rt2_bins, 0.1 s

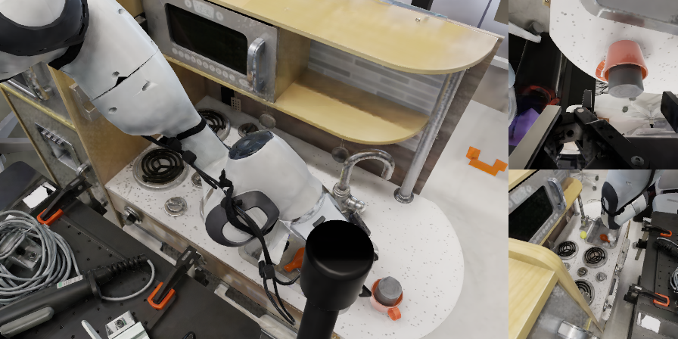R 550 -361 95, 18 -63 -76, 96 29 -2, 69. Camera 153 -405 812, 51 38 -77, 60 -80 0

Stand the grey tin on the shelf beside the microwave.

0 128 127 128 128 128 127 52
